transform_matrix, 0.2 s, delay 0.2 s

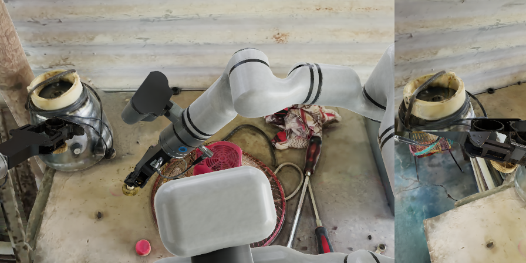R 308 112 169, 13 58 -81, 90 -42 -15, 5. L 421 257 202, 78 -46 -43, -51 -86 1, 43. Camera -149 60 812, 65 -10 -75, -15 -99 0
right matrix: 0.425 0.896 0.133 0.308 0.702 -0.418 0.576 0.112 0.571 -0.151 -0.807 0.169; gripper: 0.005
left matrix: 0.373 -0.507 0.777 0.421 -0.211 -0.862 -0.461 0.257 0.903 0.008 -0.429 0.202; gripper: 0.043

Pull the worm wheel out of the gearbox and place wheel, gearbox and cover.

right matrix: 0.303 0.946 0.112 0.280 0.762 -0.311 0.567 0.110 0.572 -0.087 -0.816 0.140; gripper: 0.000
left matrix: 0.400 -0.464 0.790 0.458 -0.209 -0.886 -0.415 0.278 0.892 0.001 -0.452 0.231; gripper: 0.000
